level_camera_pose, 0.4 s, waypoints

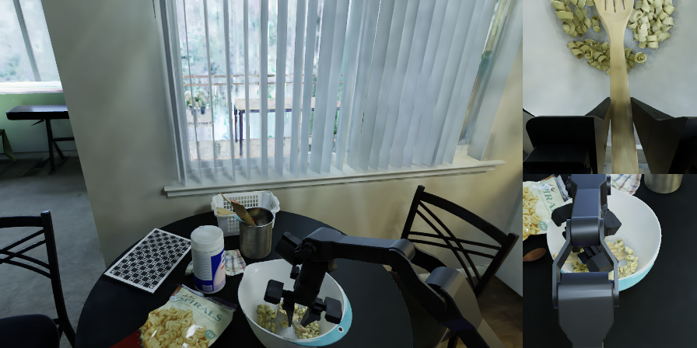R 96 669 565, -21 97 -10, 96 19 -20, 18. Camera 818, 1 41 91, 100 -2 0
R524667391479597490596519480018

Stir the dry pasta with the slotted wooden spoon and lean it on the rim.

R523667392477597494590519461000
